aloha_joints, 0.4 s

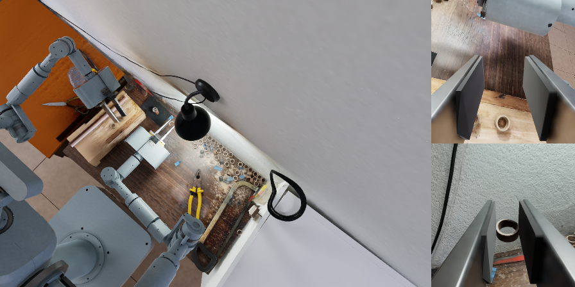R joints -5 93 -2 -78 -41 85 110, 559 -25 130, 98 0 -17, -4 -97 -22, 19. L joints -156 -89 105 -98 -62 105 36, 449 137 175, -21 -76 -62, -91 -8 41, 33. Camera 395 -368 1382, 17 12 -98, 64 -77 2
[-2.723, -1.553, 1.832, -1.715, -1.074, 1.836, 0.623, 0.38, -0.094, 1.632, -0.035, -1.361, -0.722, 1.479, 1.925, 0.21]

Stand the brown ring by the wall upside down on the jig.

[-2.742, -1.583, 1.801, -1.648, -1.101, 1.861, 0.457, 0.38, -0.118, 1.622, -0.061, -1.409, -0.790, 1.503, 2.009, 0.14]
